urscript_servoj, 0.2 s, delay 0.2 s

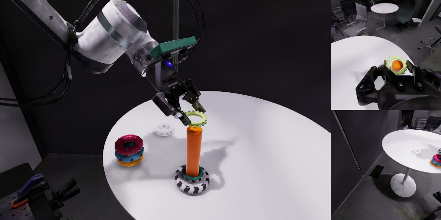R joints -5 8 -3 -128 -67 126 -55, 539 -228 221, 7 -77 -63, -100 -9 0, 65. Camera 189 -489 481, 60 63 -48, 72 -70 -2
servoj([-0.0896, 0.1411, -0.0465, -2.2271, -1.1627, 2.2042, -0.9532])
rq_move(66)

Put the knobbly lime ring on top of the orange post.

servoj([-0.1049, 0.1147, -0.0592, -2.2615, -1.1791, 2.2378, -0.9642])
rq_move(184)
